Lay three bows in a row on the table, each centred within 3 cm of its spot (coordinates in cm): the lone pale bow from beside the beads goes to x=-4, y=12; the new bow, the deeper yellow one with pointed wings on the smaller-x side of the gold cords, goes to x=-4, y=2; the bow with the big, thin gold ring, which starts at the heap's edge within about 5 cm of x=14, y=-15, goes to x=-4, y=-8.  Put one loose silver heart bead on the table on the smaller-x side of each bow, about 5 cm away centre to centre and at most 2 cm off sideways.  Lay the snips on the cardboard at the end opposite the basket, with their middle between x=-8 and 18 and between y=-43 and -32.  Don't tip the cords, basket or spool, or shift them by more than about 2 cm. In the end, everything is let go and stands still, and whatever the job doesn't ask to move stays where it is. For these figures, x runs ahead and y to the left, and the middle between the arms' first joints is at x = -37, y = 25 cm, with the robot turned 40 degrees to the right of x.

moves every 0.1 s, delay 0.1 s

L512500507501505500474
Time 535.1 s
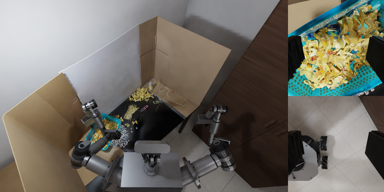C557 R622807371499600500600501501072e631790332 L399805375501600502575498566072e433784344

R500502498 L522499514503510500474
R500502498 L537498521505516500493
L548498527506521500500
L552498529506523500500
L552498529506522500500
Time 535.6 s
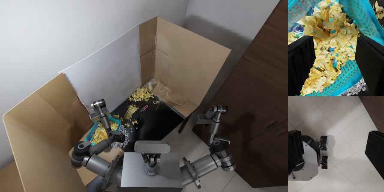C557 R622807371499600500600501501072e631790332 L418805385503600509590494543046e442783341

L552499529506522500500e506500495
L552499529506522500500e495503498
L550503528506523501500
L549505528506522501500
L549509528506522500500
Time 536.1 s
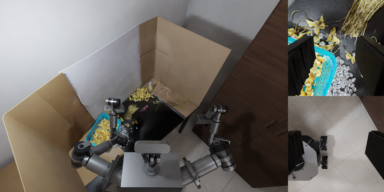C557 R622807371499600500600501501072e631790332 L451805403510598520599491495046e446781339

L549512528506522500500
L548516528505521500500
L547519527505521501500e490496511
L547521526506520501500e487495514
L544523527505520501500
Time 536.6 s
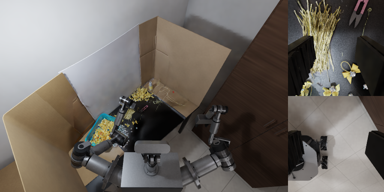C557 R622807371499600500600501501072e631790332 L480814419520595526588494453046e446778343

L544523526505520501500
L543522526505519500500
L532516520504515500500e498480518
L521510515503510500500e497483516
L507506508501504501500
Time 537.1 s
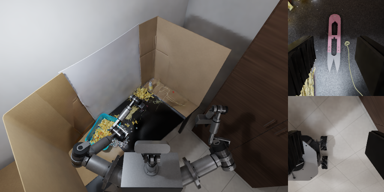C557 R622807371499600500600501501072e631790332 L500824429528593525569499428046e446771349

L499501503
L498501502
L497500501
L498500501
L498501501
L498500501
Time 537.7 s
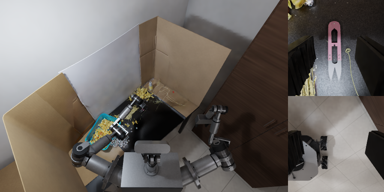C557 R622807371499600500600501501072e631790332 L502824431527593525567500426046e446768351

hold
hold
hold
L505508504502500498488
L510516509503499496488
